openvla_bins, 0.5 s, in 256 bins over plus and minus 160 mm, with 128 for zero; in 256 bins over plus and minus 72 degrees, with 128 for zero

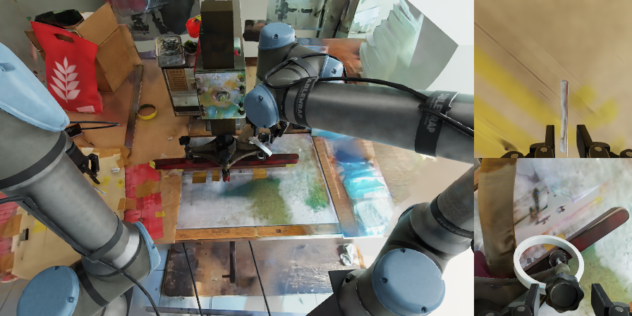R 84 -67 792, 1 63 78, 85 40 -34, 52. L -488 88 871, 13 67 73, 48 -68 55, 24. Camera 764, -1 -63 -78

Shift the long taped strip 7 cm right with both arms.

156 140 105 135 129 122 113 163 94 143 151 166 175 47
